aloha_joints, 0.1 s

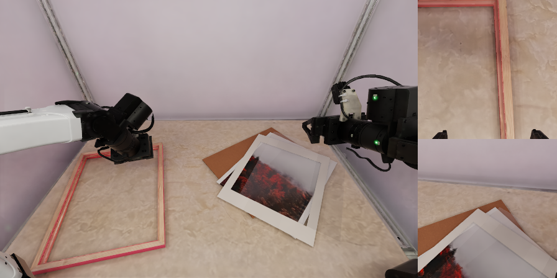R joints 17 61 50 -14 7 3, 356 -313 261, 89 15 -43, 17 -99 0, 91. L joints -35 93 74 -46 -18 -42, 343 222 153, 51 2 -86, 17 -98 8, 58. Camera -86 3 579, 77 0 -64, 0 -100 0
[-0.610, 1.616, 1.284, -0.796, -0.311, -0.730, 0.63, 0.304, 1.069, 0.870, -0.238, 0.116, 0.052, 1.00]

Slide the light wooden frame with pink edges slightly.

[-0.606, 1.913, 1.565, -1.070, -0.125, -0.794, 0.50, 0.304, 1.069, 0.870, -0.238, 0.116, 0.052, 1.00]
